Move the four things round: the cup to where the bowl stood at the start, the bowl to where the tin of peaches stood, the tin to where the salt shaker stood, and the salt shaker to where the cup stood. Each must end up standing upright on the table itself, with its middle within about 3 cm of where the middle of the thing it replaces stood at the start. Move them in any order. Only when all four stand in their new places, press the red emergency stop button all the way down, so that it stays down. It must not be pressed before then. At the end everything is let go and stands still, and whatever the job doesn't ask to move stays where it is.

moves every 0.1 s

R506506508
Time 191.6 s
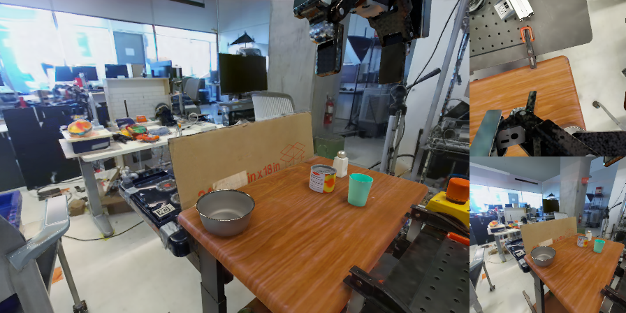C520 R531504307499598481411490455088e624395256

R511511517
R519518527502500500500
R524523536
R527525540503499500500
R528526540504499500490
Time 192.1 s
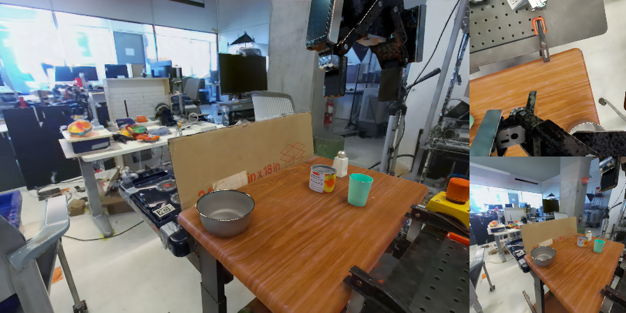C520 R537510316498598482411491456087e623395259

R528525540504498499490
R528525539505498499491
R521519530504498499500
R520519530504498500500
R522519532504498500500
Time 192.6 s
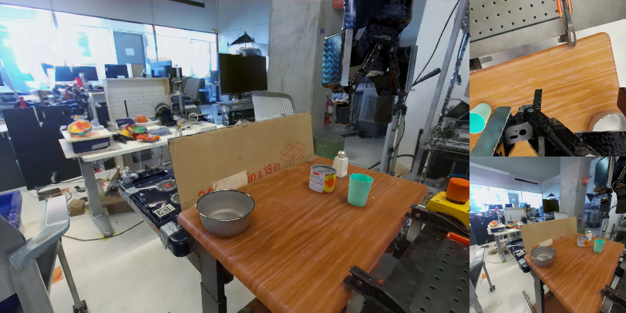C520 R545518328499599486411493456078e621395264

R525522537504498500500
R522518530504498499500
R522519531504498499500
R522520532504498499500
R525523536504498499500
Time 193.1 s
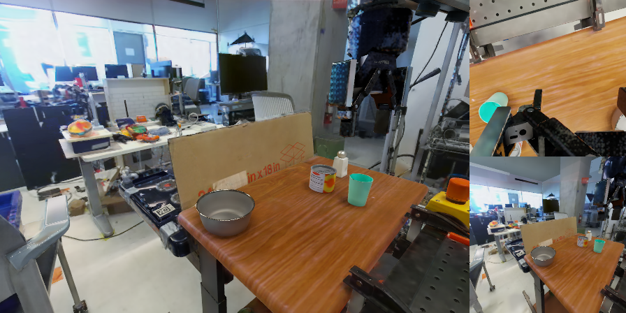C520 R552525339499599490410495456078e618395269

R521519530504498500500
R522520531504498500500
R523520533504498499500
R526522536504498499500
R521518530503498499500
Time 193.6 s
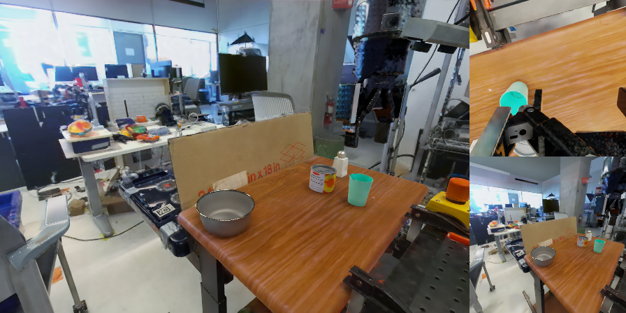C520 R560532349499600493410496456078e615396276

R521520531503498499500
R521521534504498499500
R523523539504498499500
R519519533503498499500
R517520531502498499500
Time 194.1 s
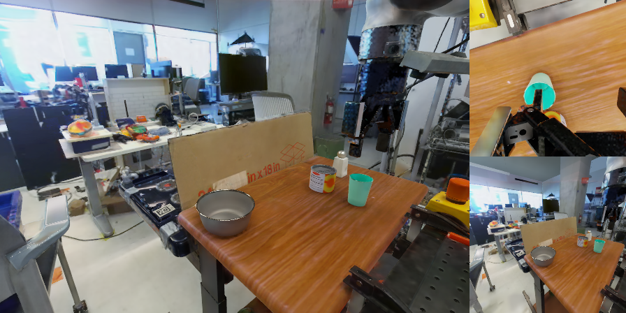C520 R568540359499600497410498456078e613398284

R514519528502498499500
R513519527503498499500
R513518525502498499500
R512515522502497499500
R509510517502497500500
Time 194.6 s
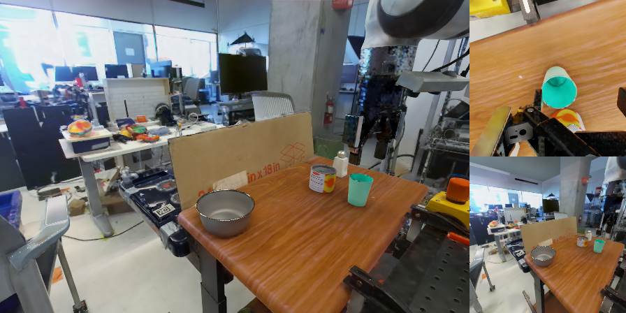C520 R571546366500600498410499456078e610401291

R506509514502498500500
R505508512
R505509511
R505509511
R505510511
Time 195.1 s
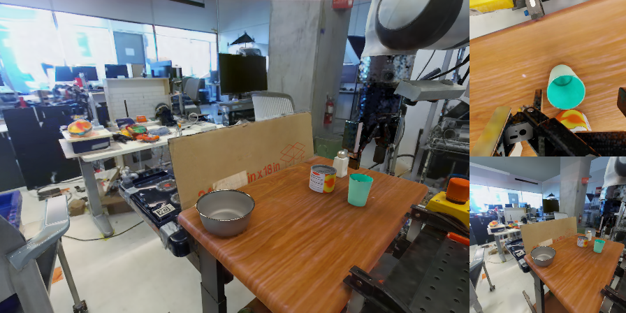C520 R572549367500600499410499456078e609402294

R505510511
R504507510
R504504509
R503501508
R503500508
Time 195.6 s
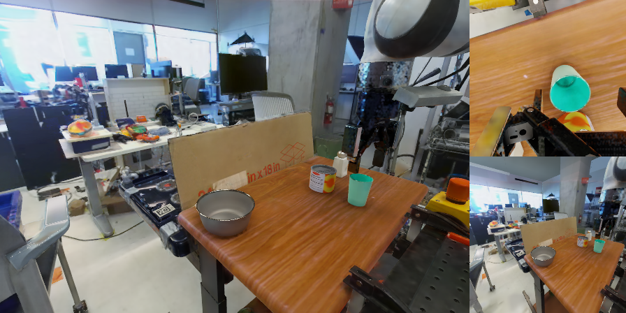C520 R573552368500600499410499456078e608403296

R503499507
R503500507
R502500506
R502501504
R501501502
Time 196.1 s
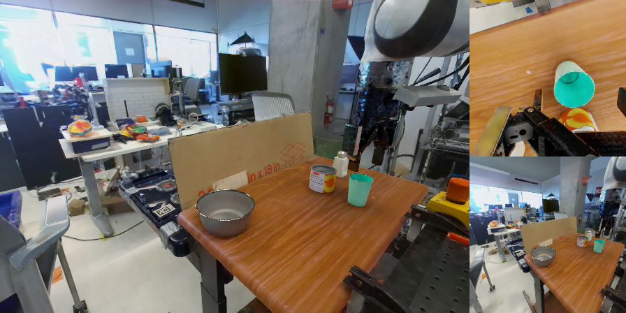C520 R574551370500600499411499455078e608404296

hold
hold
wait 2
R499508503
R498517506
R498529505
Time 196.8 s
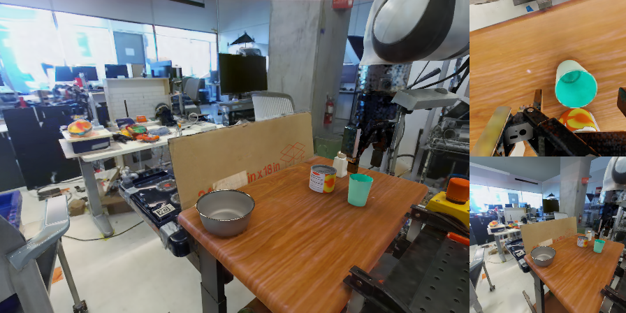C520 R573554371500600500411500454078e607405298

R499537503
R499531502
R500525500
R500519498
R499511499
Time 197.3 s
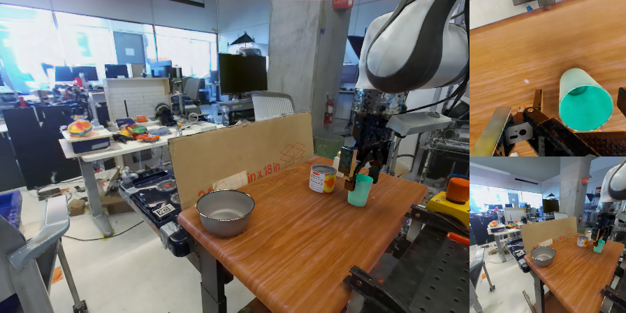C520 R574564371500600500411500454078e604409305

R499505499
R498501499
hold
R498499499
R498499499
R499499499500500500460
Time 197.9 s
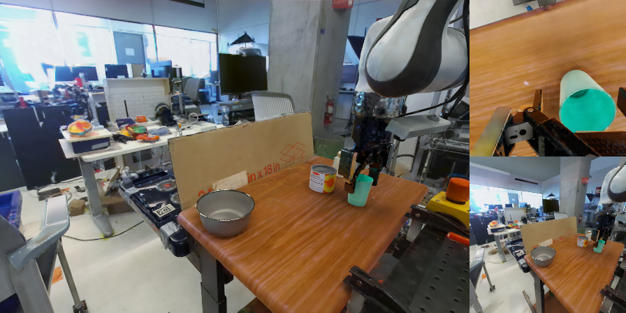C520 R574565371500600500411500454077e603410306

R499499499500500500460
R499499499500500500460
R499499499500500500460
R499499499500500500460
R499499499500500500460
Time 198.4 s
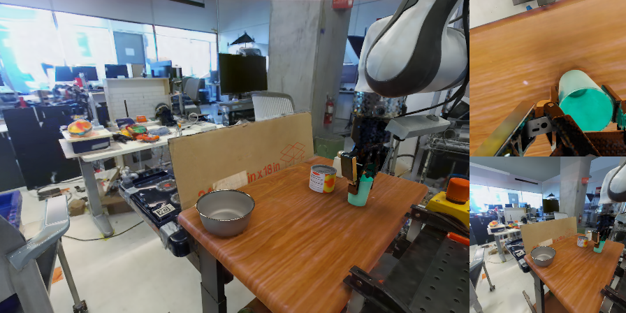C520 R574565371500600500411500454048e603410306

R499500499500500500460
R500500499500500500460
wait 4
R500493499
R500486499
R494479496
R490472493
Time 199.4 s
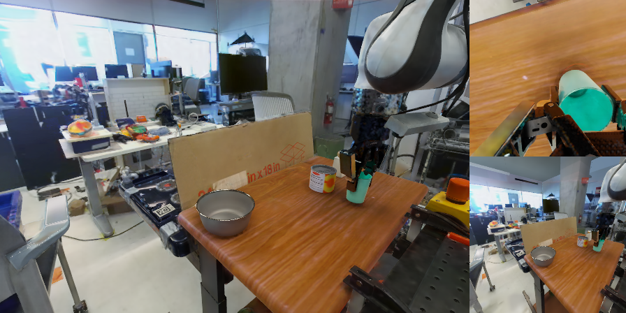C520 R573563372500600501411500454048e604409305

R492476491
R496483490
R500490490
R503495491498502499490
R503496491498503499490
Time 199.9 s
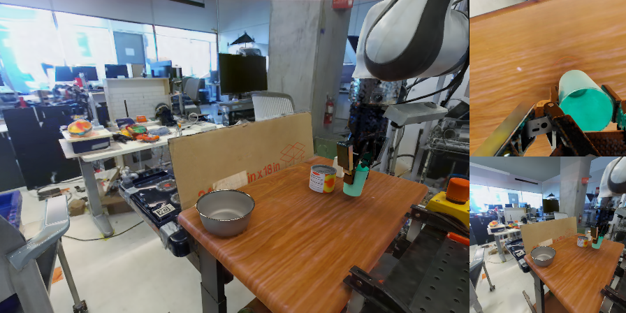C520 R570559371499600501412500452048e605407301

R503496492498503499490
R502495494498502499490
R501496496
R500497498
hold
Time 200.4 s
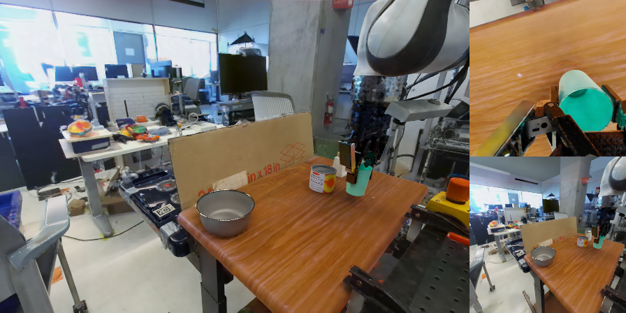C520 R571557369500600500411500454048e605406300

hold
hold
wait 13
R488497496
R476492490
R463492485
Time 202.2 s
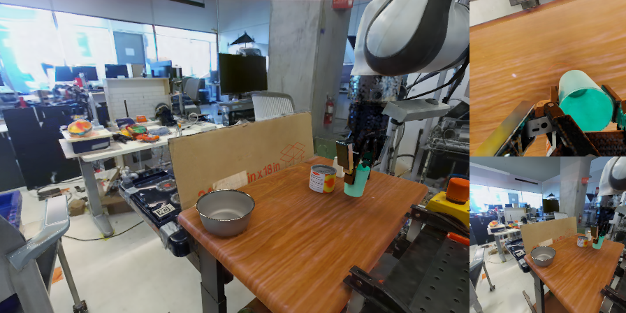C520 R568557368500600500411500454048e604406299

R456491481
R453492479
R466493485
R468498486
R470501488
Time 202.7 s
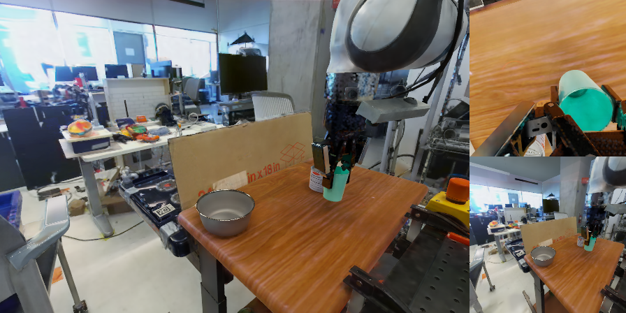C520 R553556361500600500411500453048e600406297

R470504488
R474506490
R479511493
R484515496
R487516498
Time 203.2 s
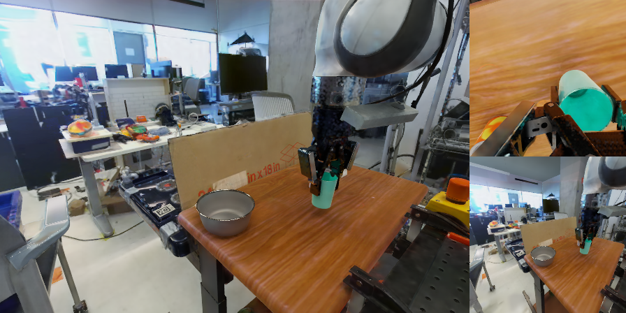C520 R546558356501600499411500454048e597407297

R487516500
R487514501
R488510502
R489510503
R491511503
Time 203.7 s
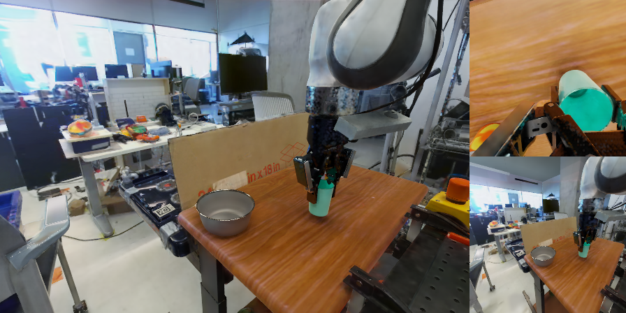C520 R545562356502600499411501454048e594410299

R492512503
R492512503
R492509503
R492506503
R492504503
